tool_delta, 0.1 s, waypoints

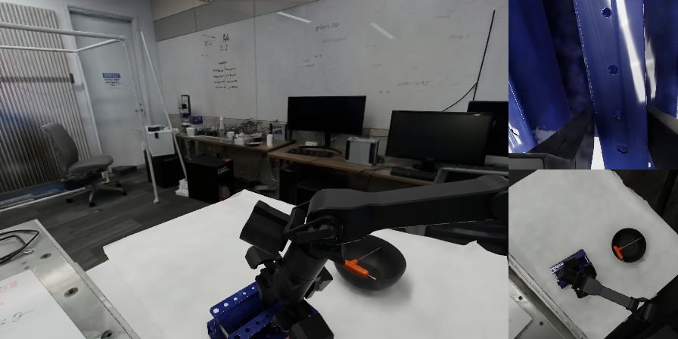R 18 397 345, -32 93 20, 45 33 -83, 24. Camera 475, -1 32 95, 100 3 0

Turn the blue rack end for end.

R494499502504501519495
